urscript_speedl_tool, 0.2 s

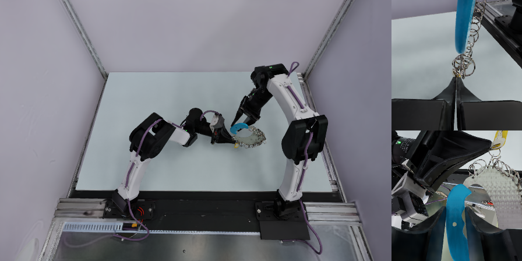R 148 734 457, -50 84 -20, 80 35 -48, 27. L 146 845 450, 95 0 -30, -30 -2 -95, 0. Camera 939, -2 86 51, 100 2 0

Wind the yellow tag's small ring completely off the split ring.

speedl(in_tool([0.000, 0.000, 0.000, 0.00, 0.00, 0.00]), a=5) # right
rq_move(255) # right
speedl(in_tool([0.004, 0.010, -0.046, 0.00, 0.00, 0.00]), a=5) # left
rq_move(216) # left
